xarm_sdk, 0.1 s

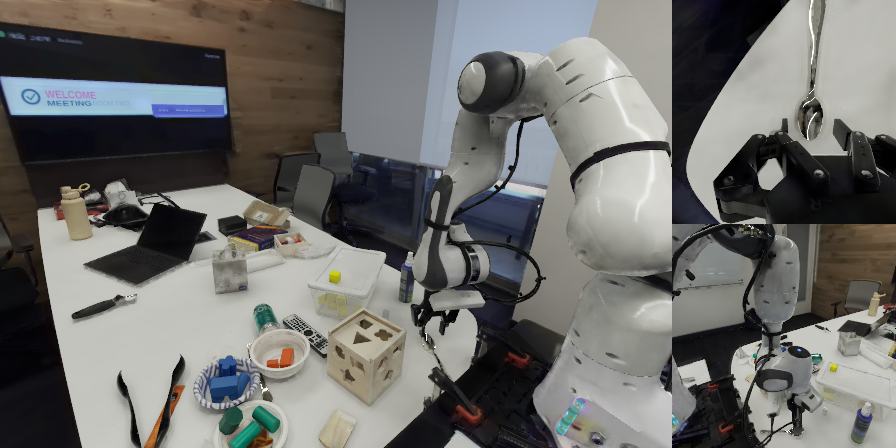R 377 -168 48, -1 -1 -100, 53 85 -2, 59. Camera -15 572 669, 70 -63 -35, -66 -75 3
arm.set_servo_cartesian([376.6, -168.1, 48.5, -179.1, -0.2, 148.0])
arm.set_gripper_position(566)

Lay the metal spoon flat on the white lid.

arm.set_servo_cartesian([380.1, -164.5, 45.2, -180.2, -0.1, 147.6])
arm.set_gripper_position(570)
